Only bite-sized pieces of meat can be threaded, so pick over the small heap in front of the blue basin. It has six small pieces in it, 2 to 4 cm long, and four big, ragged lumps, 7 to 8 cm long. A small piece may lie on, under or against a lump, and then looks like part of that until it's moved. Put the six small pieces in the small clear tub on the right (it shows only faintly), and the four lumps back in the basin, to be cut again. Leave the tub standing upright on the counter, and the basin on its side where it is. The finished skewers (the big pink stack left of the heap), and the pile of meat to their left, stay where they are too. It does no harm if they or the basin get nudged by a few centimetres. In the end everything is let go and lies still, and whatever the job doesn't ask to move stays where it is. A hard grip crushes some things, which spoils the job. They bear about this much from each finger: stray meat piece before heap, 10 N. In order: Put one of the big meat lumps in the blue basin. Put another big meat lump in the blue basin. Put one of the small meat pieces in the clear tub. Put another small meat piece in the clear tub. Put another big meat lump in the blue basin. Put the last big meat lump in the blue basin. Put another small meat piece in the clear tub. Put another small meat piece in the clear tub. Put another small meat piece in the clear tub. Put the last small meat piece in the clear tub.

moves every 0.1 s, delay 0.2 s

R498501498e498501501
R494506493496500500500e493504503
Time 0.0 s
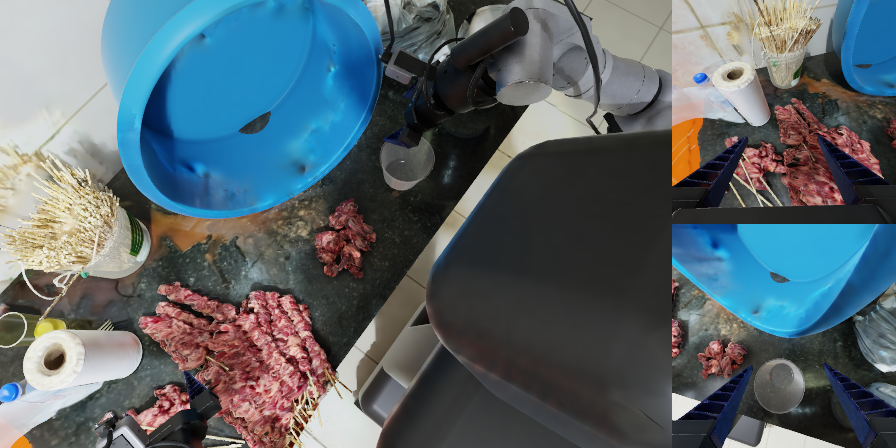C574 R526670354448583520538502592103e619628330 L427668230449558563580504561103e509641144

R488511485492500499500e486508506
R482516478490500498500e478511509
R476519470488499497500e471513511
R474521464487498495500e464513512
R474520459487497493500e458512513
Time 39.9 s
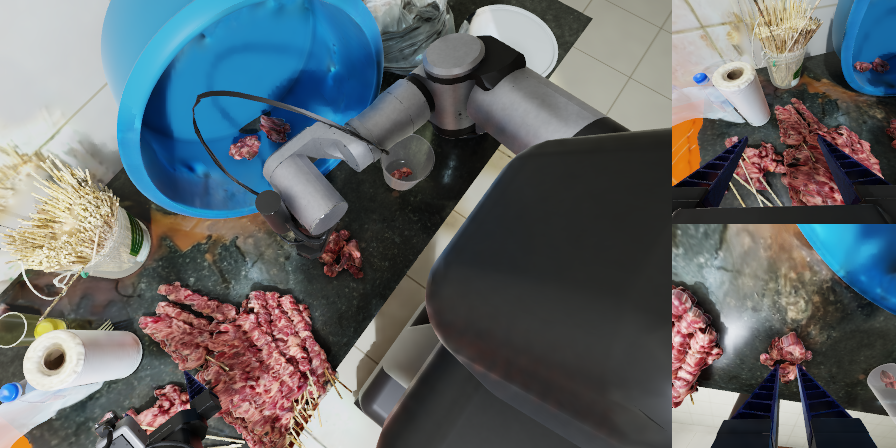C574 R492702300500600500539500592027e541620335 L427668230449558563580504561103e509641144

R500506500500498500540
R500512499500496500540
R502516498500495500540
R502516499500495500534
R502509499500497500522
R501509499500500500508
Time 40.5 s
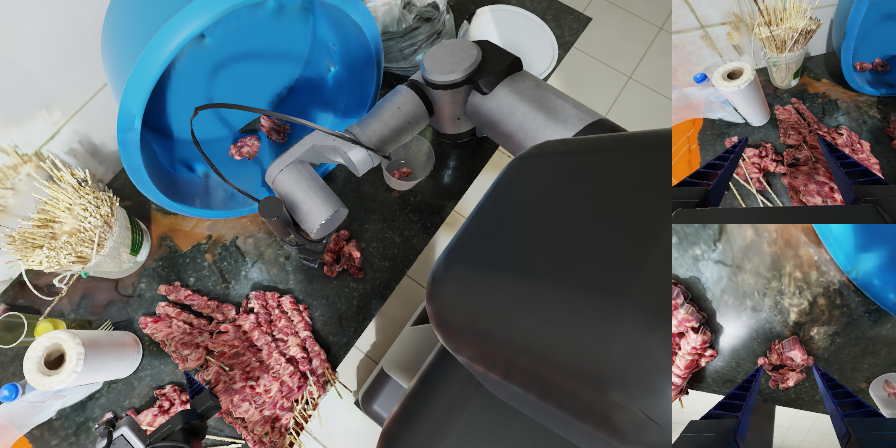C574 R492707300500600500533500594087e541622334 L427668230449558563580504561103e509641144

R500512499
R501515499
R501512500
R501509500
R501508499
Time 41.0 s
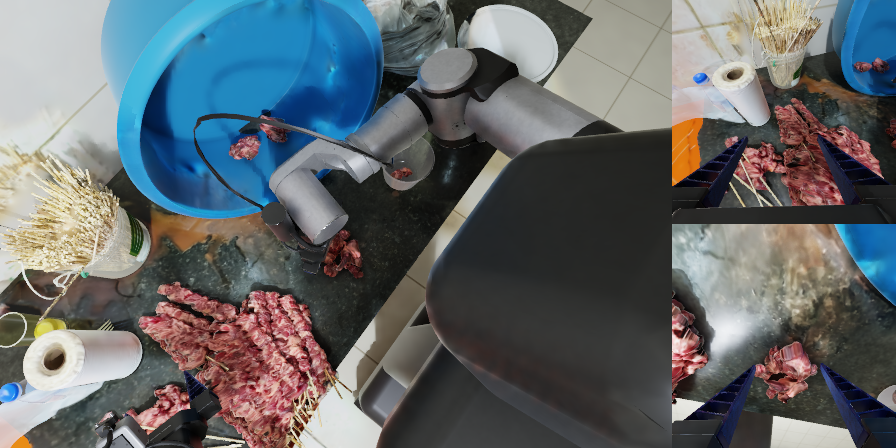C574 R492712300500600500533500594095e541625333 L427668230449558563580504561103e509641144

R501505499499499500460
R501503499499499500460
R501501500500500499460
R501500501500501499460
R500500500500500500473
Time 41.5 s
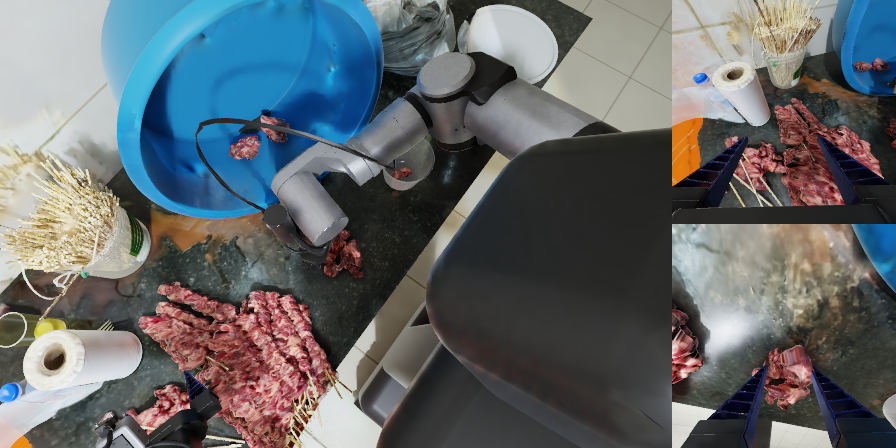C574 R493714299500600500532500595049e541626333 L427668230449558563580504561103e509641144

R500500500500500500478
R500500500500500500479
R500500500500500500479
R500494500
R500488500
R499485501
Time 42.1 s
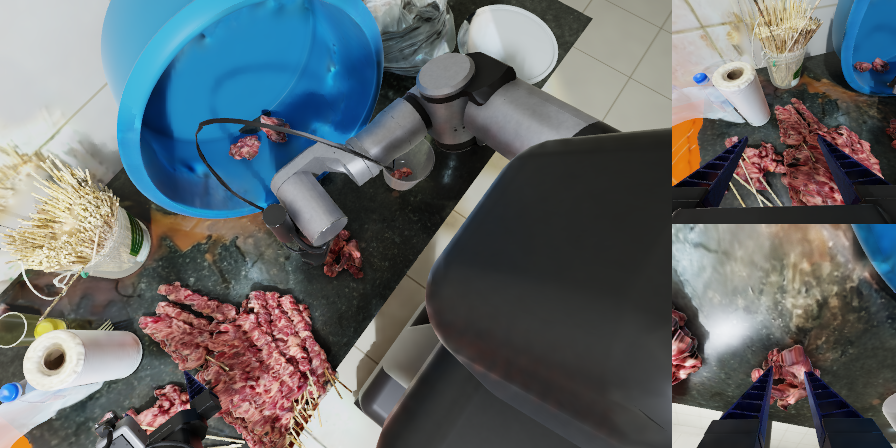C574 R493714299500600500532500595043e541625333 L427668230449558563580504561103e509641144

R500485500
R500484500
R499484500
R499490501
R499496501
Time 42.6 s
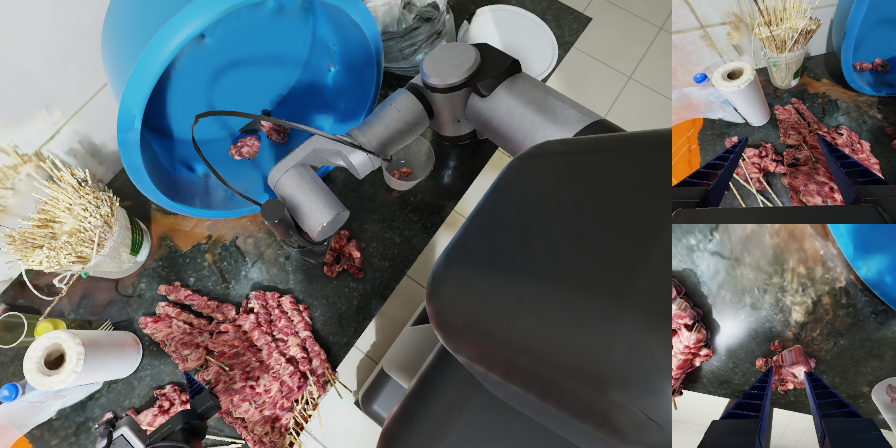C574 R493706299500600500532500595042e541622334 L427668230449558563580504561103e509641144

hold
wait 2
R487499510502501504490e499497501
R456495536507502514490e499492503
R425485567514502524490e499486506
R415471585518501527490e499483507
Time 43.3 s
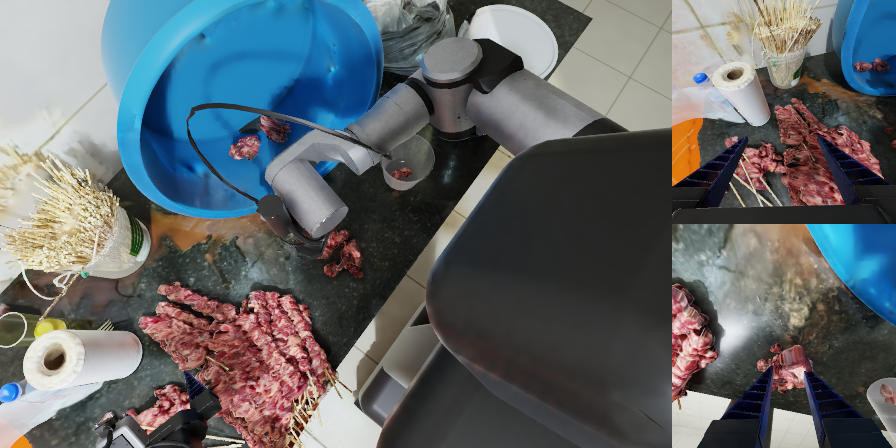C574 R485705305491599504533499594042e541620336 L427668230449558563580504561103e509641144

R425463581518500524490e499484506
R453470556513500516490e500489504
R482486522505500507490e501495502
R496498504
R499500499
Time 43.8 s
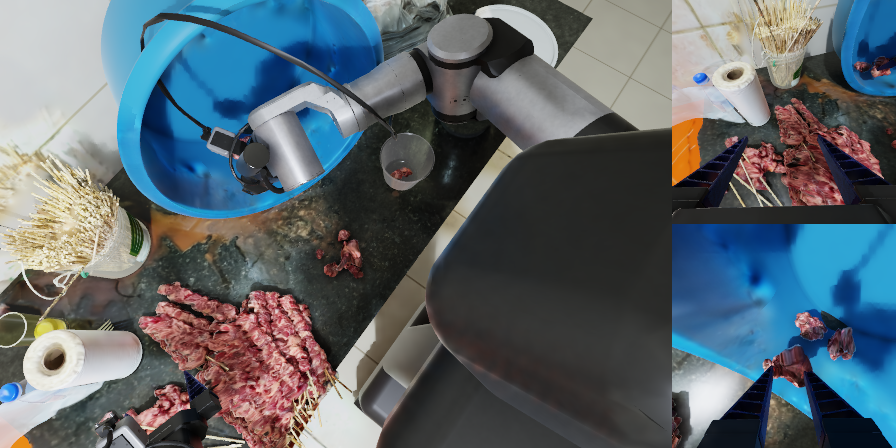C574 R455691337458587527536488593042e541614338 L427668230449558563580504561103e509641144

hold
hold
R499507500
R499512501
R500515500
R499513500
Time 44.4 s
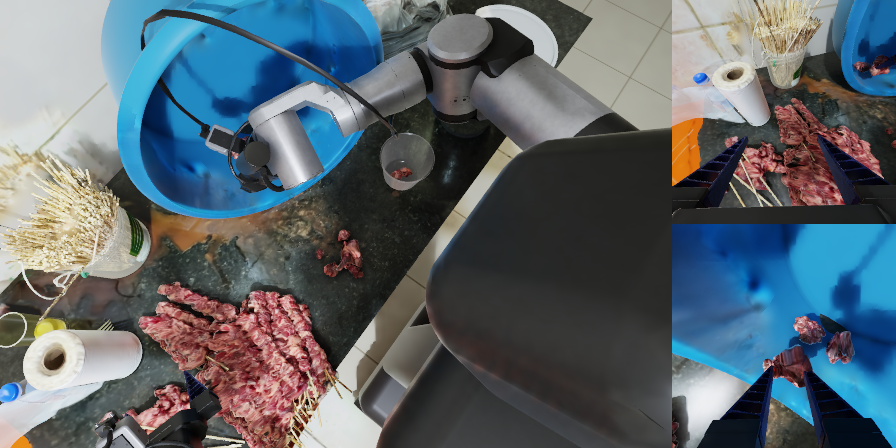C574 R454694337458586527536488593042e541615337 L427668230449558563580504561103e509641144

R499511499
R499510500
R499510500
R500508499
R500506499
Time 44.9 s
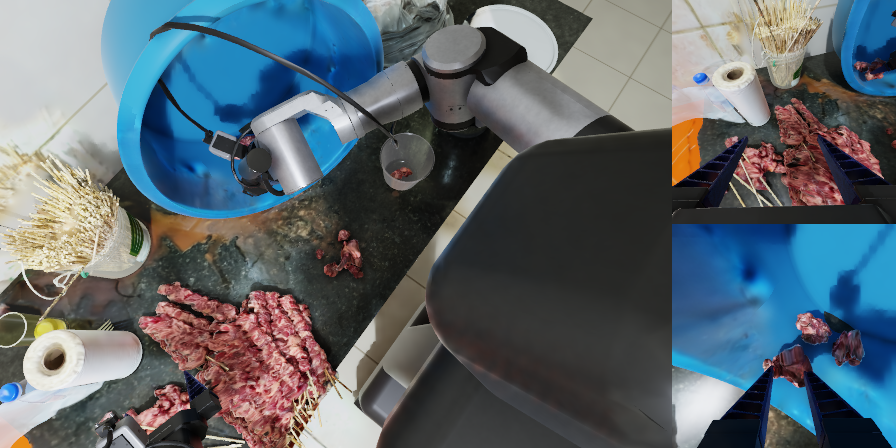C574 R453699338458586527536488593042e540617336 L427668230449558563580504561103e509641144

R500505499
R500503499500499499536
R500501499500499499536
R500493499500500500526
R501488498500500500507
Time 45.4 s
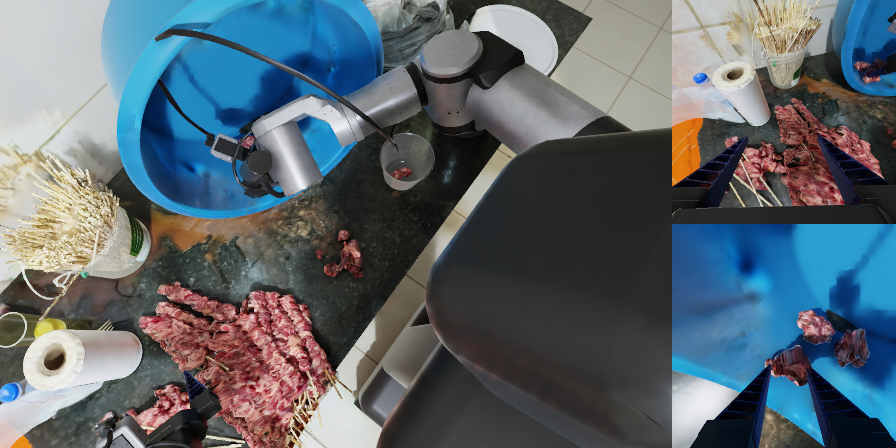C574 R454700338458587527535488593070e540618336 L427668230449558563580504561103e509641144

R500485499
R501485499
R501491500
R500497499
hold
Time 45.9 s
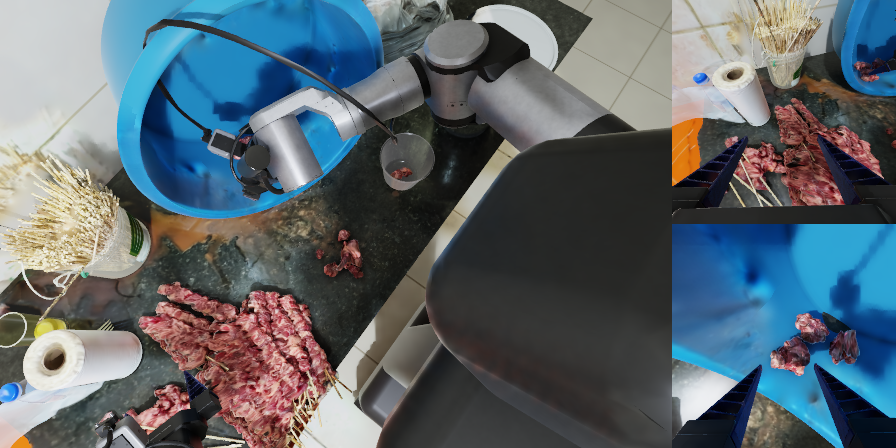C574 R454695337458587527535488593077e540615337 L427668230449558563580504561103e509641144

hold
R502501495500497499500e500499500
R506503481500490496500e499497500
R514505464501480492500e498494500
R524508449502471488500e496491500
R537511443503465485500e496489501
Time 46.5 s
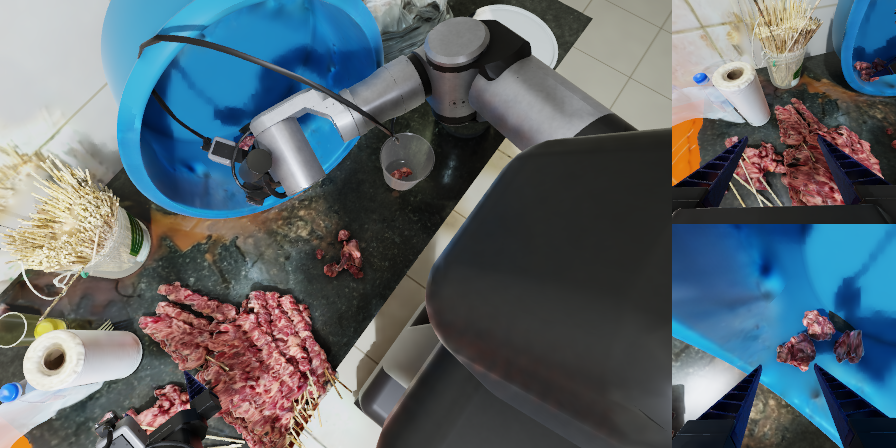C574 R457696329460589521519486597077e540614337 L427668230449558563580504561103e509641144

R550513442503461483500e496487501
R562514447502460482500e497486501
R570512455502462482500e497487501
R571509466501465482500e497488501
R565506475500469483500e497489500
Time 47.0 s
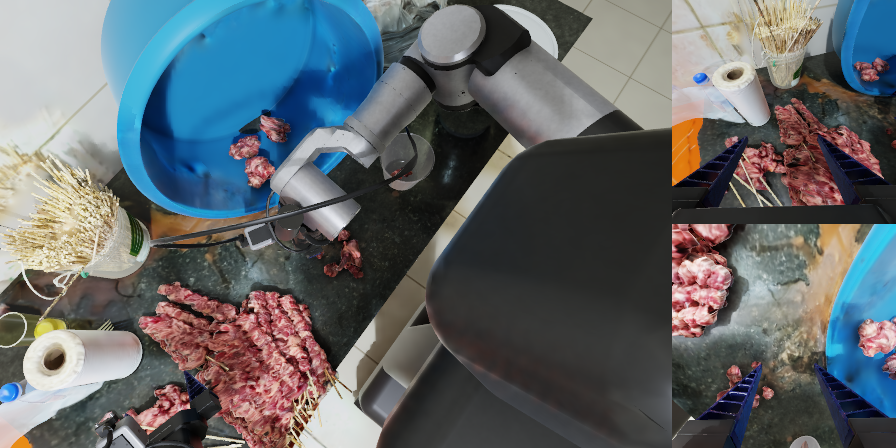C574 R484702301481598503449487585077e538608338 L427668230449558563580504561103e509641144

R552503486501477487500e498492500
R533501493500487492500e499495500
R513501497500495497500e500498500
R502500500
hold
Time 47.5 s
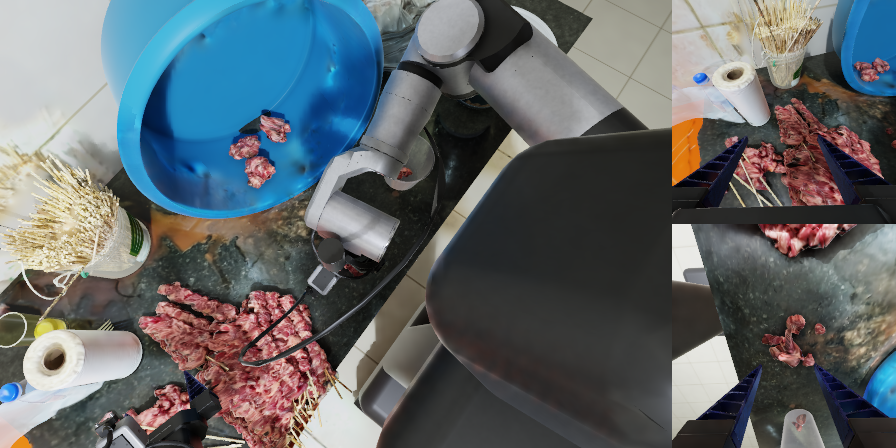C574 R506704294500600500421500562077e537604338 L427668230449558563580504561103e509641144

hold
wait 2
R500504501500494500500
R500508501500487500500
R500510499500485500500
R500511499500485500500
